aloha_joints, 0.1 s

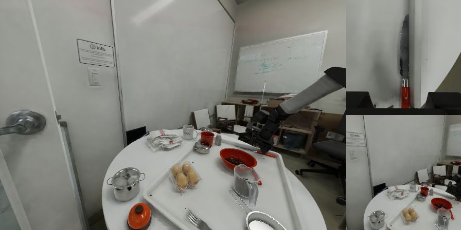R joints -34 141 93 -24 -1 -39, 384 -284 34, 27 -15 -95, 8 -98 18, 26. Camera 411 535 400, 62 -74 -25, -76 -64 2
[-0.587, 2.460, 1.626, -0.425, -0.025, -0.689, 0.35]

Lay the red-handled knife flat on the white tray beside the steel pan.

[-0.574, 2.503, 1.659, -0.415, -0.026, -0.676, 0.34]
